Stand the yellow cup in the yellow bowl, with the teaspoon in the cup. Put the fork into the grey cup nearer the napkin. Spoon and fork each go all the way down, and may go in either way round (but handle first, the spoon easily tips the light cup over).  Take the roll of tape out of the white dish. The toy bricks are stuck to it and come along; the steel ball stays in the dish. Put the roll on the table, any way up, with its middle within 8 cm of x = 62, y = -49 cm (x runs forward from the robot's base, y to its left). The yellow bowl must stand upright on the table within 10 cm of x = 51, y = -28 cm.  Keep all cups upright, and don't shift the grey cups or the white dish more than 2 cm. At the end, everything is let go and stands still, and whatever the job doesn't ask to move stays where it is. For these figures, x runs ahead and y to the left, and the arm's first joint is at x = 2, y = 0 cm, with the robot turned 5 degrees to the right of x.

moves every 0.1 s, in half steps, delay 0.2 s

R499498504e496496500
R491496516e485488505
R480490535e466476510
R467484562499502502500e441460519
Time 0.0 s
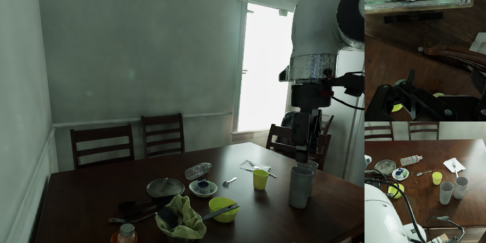C512 R568547363505599491433496426089e664477302

R454478594499504504500e415444531
R445476627499504504500e389430546
R440480655499506504500e368424566
R440488683499506502500e352422590
R445502708500506500500e343428614
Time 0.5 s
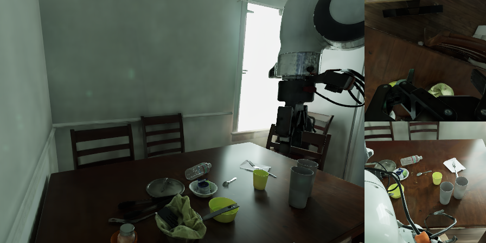C512 R563545375501600492432495427089e655471306

R454516734498506499500e339438638
R469534755498506499500e340454662
R488554773501506498500e349474683
R496544703e393488645
R512558707501504496500e404506653
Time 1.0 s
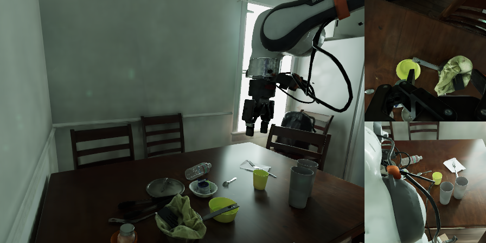C512 R555547411497600493428493431089e632461323

R528572720503506497500e416522662
R556592748505506498500e423540682
R550574694e442536645
R570594698503504497500e454552654
R583608697505504498500e467566657
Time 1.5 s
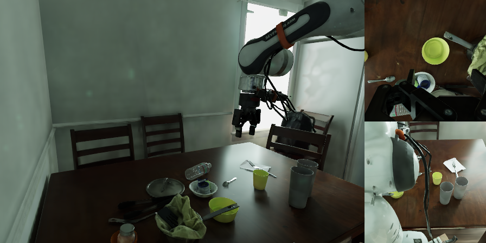C512 R561561450496600495424494435089e616462350

R605624706505504498500e481582667
R626640701506504496500e493596669
R592604647e499578627
R592604631e506582614
R589598617504500495500e513582602
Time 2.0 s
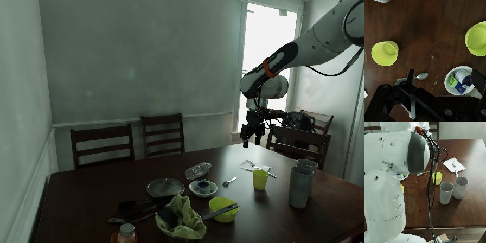C512 R580583482497600497421496439089e611472375

R597598612506500496500e518584595
R600596600506500496500e522582586
R588582582e521572571
R560556560e517554550
R530528542e509534532
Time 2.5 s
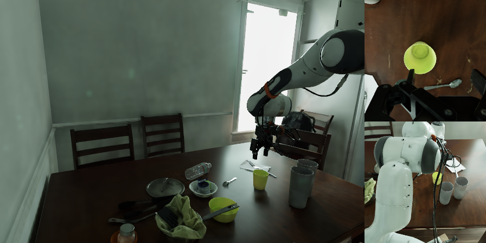C512 R599602499499600498420498440089e614485392

R510506530
R502496522
R502494518
R502498512
R502502505
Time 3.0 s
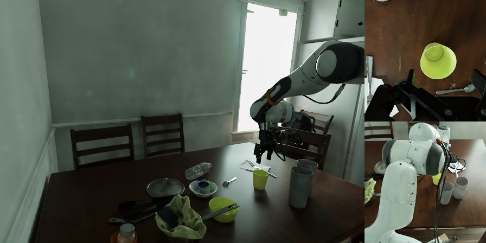C512 R604607505499600499420499440089e615490397

R502506501
R503504499
hold
hold
hold
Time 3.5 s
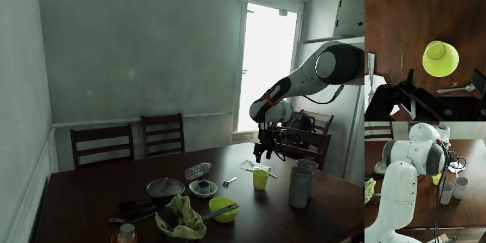C512 R604608506500600500421500439089e615491398

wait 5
R496518499
R494538500
R490560498
R488578502500502500500
R491580507
R492576510
